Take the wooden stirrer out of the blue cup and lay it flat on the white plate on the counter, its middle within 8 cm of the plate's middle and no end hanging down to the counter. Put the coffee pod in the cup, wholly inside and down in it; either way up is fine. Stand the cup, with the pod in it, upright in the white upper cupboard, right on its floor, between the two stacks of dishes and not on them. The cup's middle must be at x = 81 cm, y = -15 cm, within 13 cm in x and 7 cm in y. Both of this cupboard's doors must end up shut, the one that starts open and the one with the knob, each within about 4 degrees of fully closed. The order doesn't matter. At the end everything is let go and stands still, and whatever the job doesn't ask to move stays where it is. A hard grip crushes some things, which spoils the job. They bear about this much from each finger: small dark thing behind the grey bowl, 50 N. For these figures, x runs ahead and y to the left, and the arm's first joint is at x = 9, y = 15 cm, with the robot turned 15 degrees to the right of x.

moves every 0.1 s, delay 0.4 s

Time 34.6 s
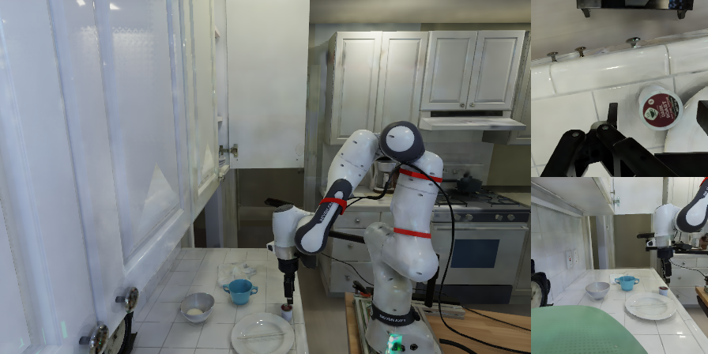C514 R522674479509600498484499401075e598526462

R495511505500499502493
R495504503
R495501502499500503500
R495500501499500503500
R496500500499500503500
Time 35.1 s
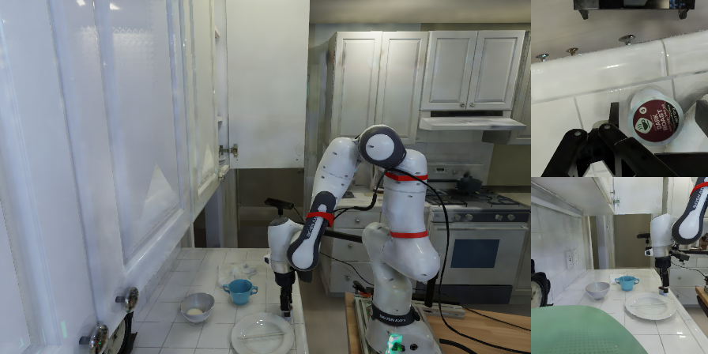C514 R521684477511599499482501402070e582527457

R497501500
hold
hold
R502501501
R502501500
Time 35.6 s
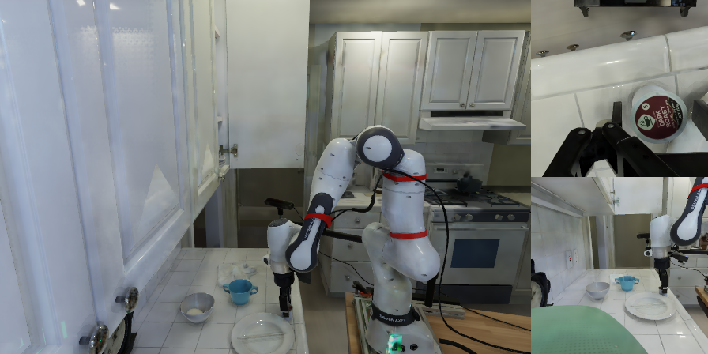C514 R519685477510600499483501402068e580528456

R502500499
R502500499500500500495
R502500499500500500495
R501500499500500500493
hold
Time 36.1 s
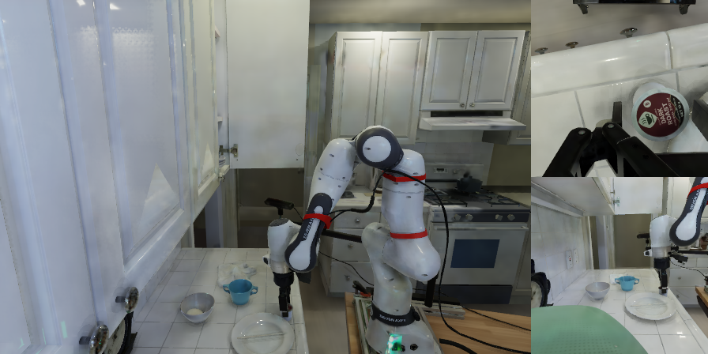C514 R519685478509600499483500402068e579528456

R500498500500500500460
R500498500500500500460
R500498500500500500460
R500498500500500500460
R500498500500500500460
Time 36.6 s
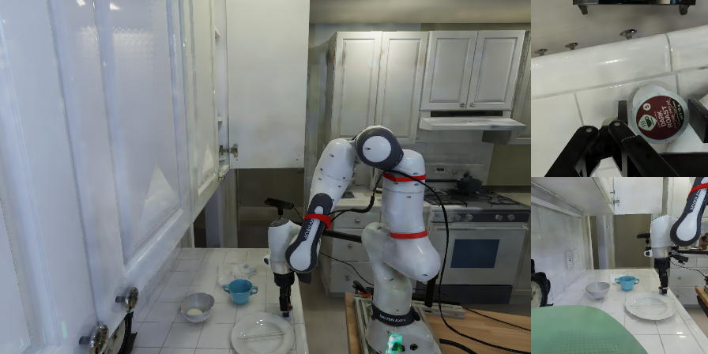C514 R519685478509600499483500402057e579528456

R500498500500500500460
R500498500500500500460
R500498500
hold
hold
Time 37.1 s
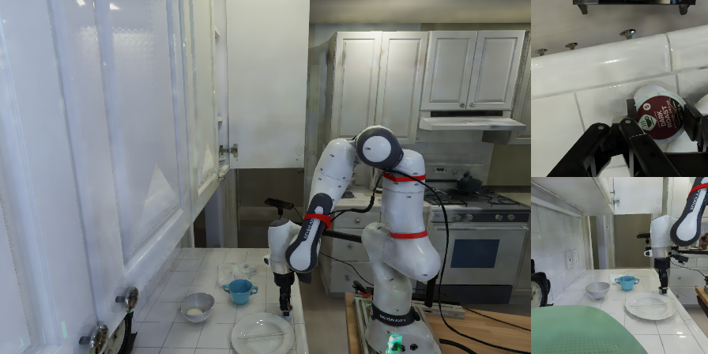C514 R519685478509600499483500402044e579528456

hold
hold
hold
hold
hold
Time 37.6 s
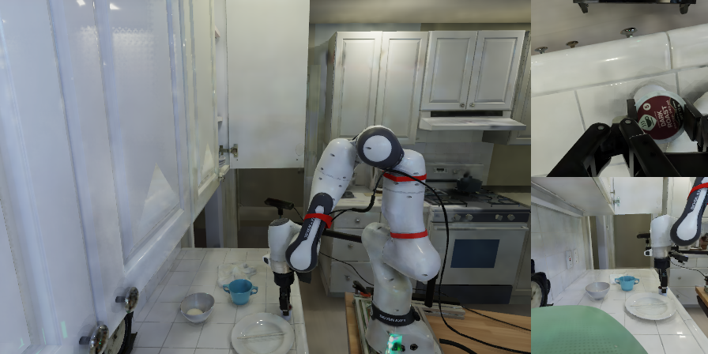C514 R519685478508600499483500401044e580528456

hold
hold
hold
hold
R498490501
R497481502
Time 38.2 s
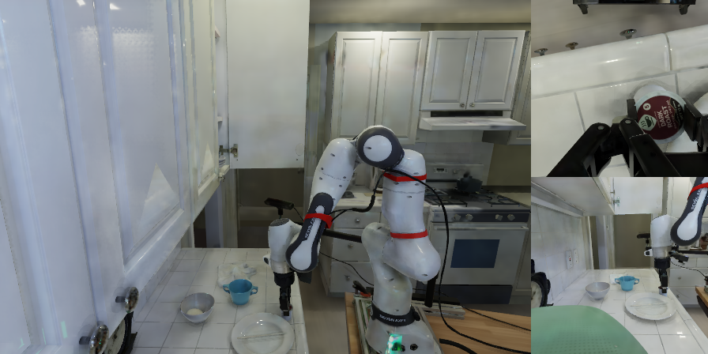C514 R519685478509600499483500402044e580528457

R493461504
R489445506
R478438512499498503490
R469437516498496504490
R454453524499491504490
R443469532500486503490
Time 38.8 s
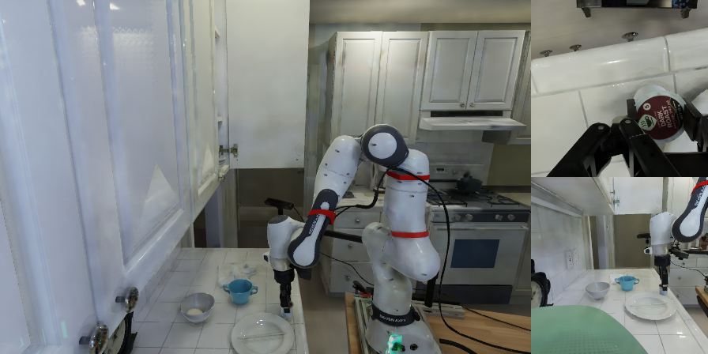C514 R520680478511599500483502401044e586527459

R433487539501482502490
R425500542501480501490
R423510543502480500490
R423516543503481500490
R432522538504486499490
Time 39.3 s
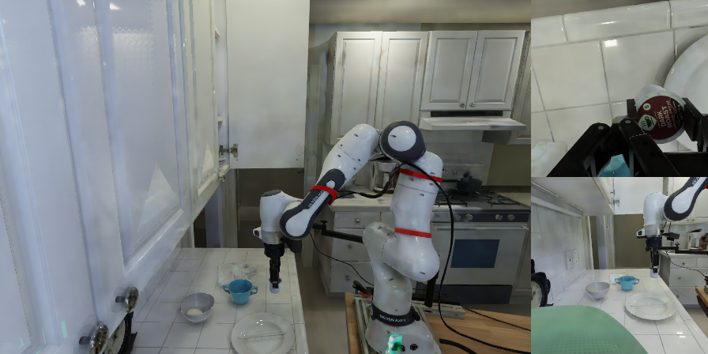C514 R507660486504600498490499400044e597526463

R440525532503489498490
R454524523502493498490
R463522515501495498490
R474517507500496499490
R480512501499496499490
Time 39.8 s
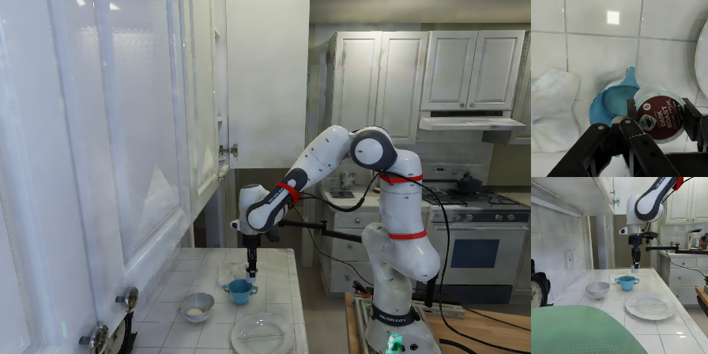C514 R485659499500600498509498400044e575529456

R485509497499497500490
R486508495499497501490
R487508494498497501490
R488508494498497501490
R489508496
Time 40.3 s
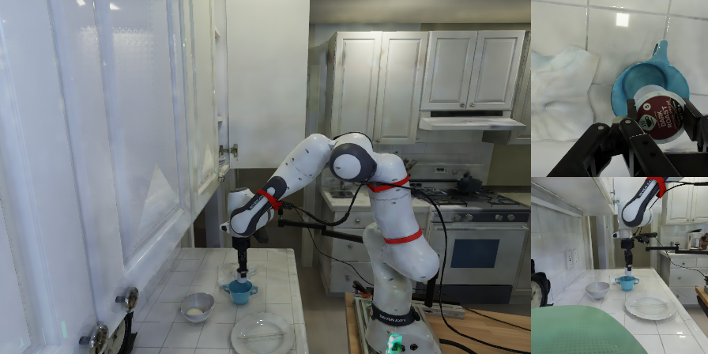C514 R477663505503600501512501401044e561535452

R493507498
R496504500
R499502501
hold
R501498500
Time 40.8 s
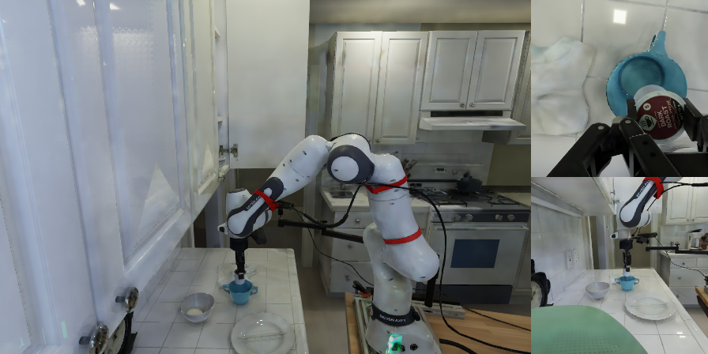C514 R475664503502600500514499401044e560536452

R501497500
R501497499
R501498498
R501498498
R501498498
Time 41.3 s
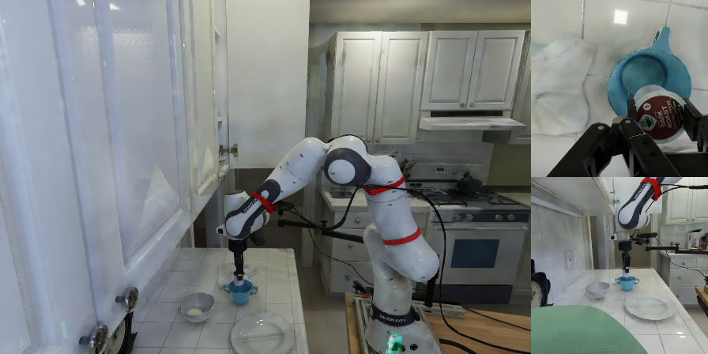C514 R474666504502600500515500401044e558537451

R501498498
R501498498
R501499498
R502499498
R502500498
R502501499
R502501499
R502501499
R502501499
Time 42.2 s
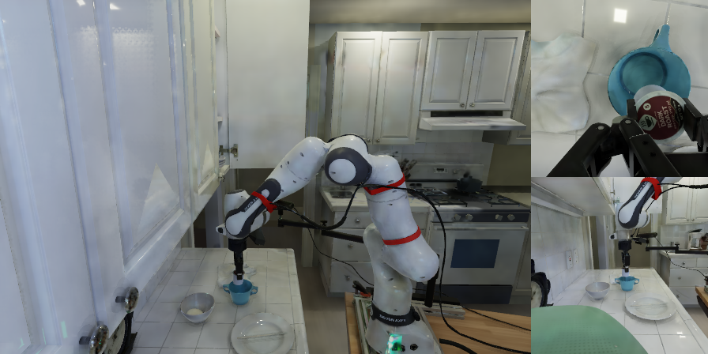C514 R473665504502600500515500401044e558536451

hold
hold
hold
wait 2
R500508501
R500517501
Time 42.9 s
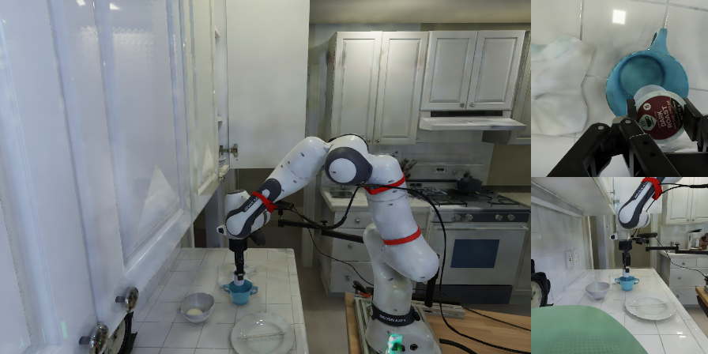C514 R474665503502600499514499401044e558536451

R501530501
R499541503
R499544506
R498543508
R497536509
R495529509
R495519509
R494512509
